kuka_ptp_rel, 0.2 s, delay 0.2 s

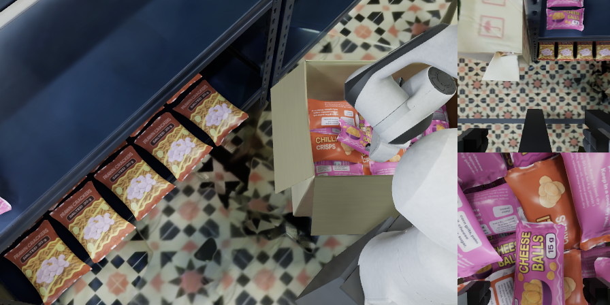R joints -79 84 15 -110 18 190 101, 207 -621 263, 18 10 -98, -48 88 0, 78. L joints 1 -38 0 -159 0 120 45, 329 272 868, 0 1 -100, 0 -100 -1, 78. Camera 139 -9 1316, 26 -28 -93, -73 -69 0

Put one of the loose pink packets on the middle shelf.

R: PTP_REL {A1 0.27, A2 0.31, A3 -0.13, A4 0.62, A5 0.15, A6 -0.60, A7 -0.03}
R: GRIP(77.6)
